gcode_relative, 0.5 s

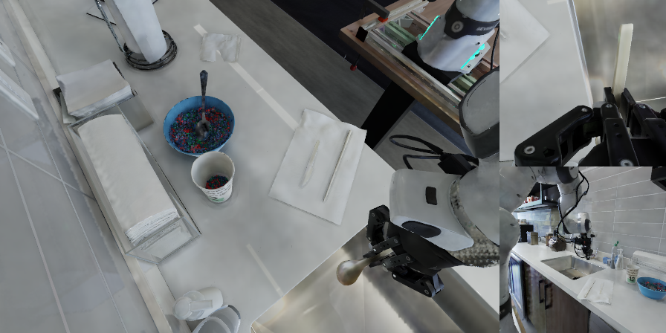R 636 290 291, 17 -2 -98, 16 99 1, 11. Camera 837 218 739, -24 -37 -90, -83 55 0

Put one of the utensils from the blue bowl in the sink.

G91 G1 X-5.3 Y57.6 Z-20.6 A-0.6 B-1.5 C5.7 S0.0
